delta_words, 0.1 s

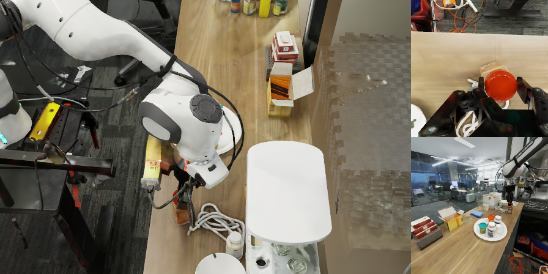R -62 1049 664, -19 98 2, 5 -1 100, 45. Camera 1147, 0 77 63, 100 0 0

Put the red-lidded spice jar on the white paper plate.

R right 7 down 5 near 4 tipright 1 close 40
